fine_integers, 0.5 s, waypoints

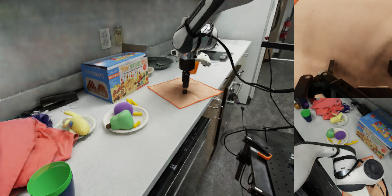R 503 -330 2, 2 -1 -100, -20 98 -1, 88. Camera 369 461 378, 36 -81 -47, -92 -38 -4
50279,-32957,243,-3071,31070,-171,8762

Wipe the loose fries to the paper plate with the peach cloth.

49408,-36098,-168,-2947,31262,-56,8729
